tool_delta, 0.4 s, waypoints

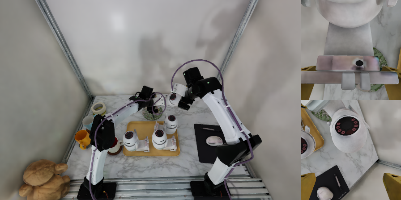R 190 510 507, -3 82 58, 42 -52 75, 93. L 27 663 607, 48 68 56, 14 57 -81, 88. Camera 841, -2 72 69, 100 2 0

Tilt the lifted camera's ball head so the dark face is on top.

R509501507501497488501 L537491490501513513459
